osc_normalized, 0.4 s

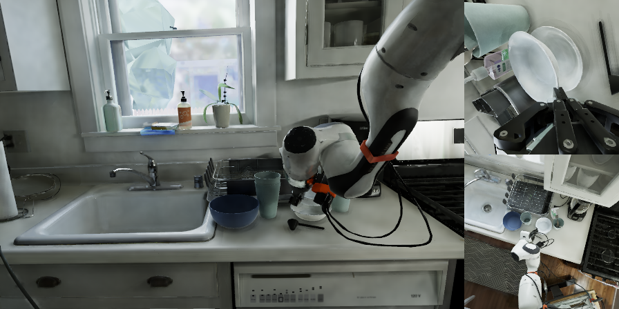R 711 53 95, 54 -51 -67, -20 69 -69, 2. Camera 55 666 439, 85 -47 -22, -49 -87 -4

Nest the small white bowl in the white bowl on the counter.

[-0.012, 0.018, -0.056, -0.021, -0.008, 0.013, 1.00]
